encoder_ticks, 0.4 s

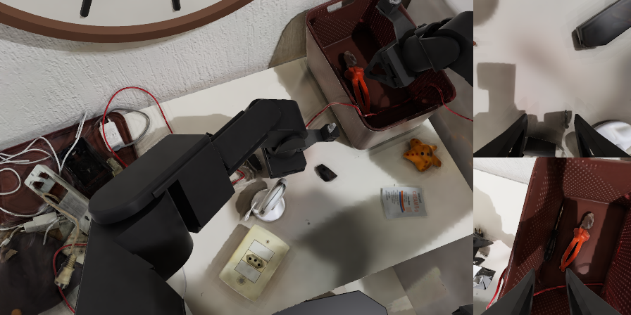R joints -43 39 57 -83 -63 -5 55, 629 -195 174, 37 33 -87, 49 -86 -12, 34. L joints 47 -4 -77 49 35 -36 -63, 543 -9 21, 0 -1 -100, -100 -5 0, 51. Torso joints 20. Base. Camera 237 135 834, 38 -7 -92, -19 -98 0
1557,2493,2702,1106,1326,1993,2673,34,2584,2004,1166,2607,2441,1639,1334,51,20,0,0,2048

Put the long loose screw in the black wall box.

1557,2493,2702,1106,1326,1993,2673,35,2584,2004,1166,2590,2439,1638,1349,53,20,0,0,2048
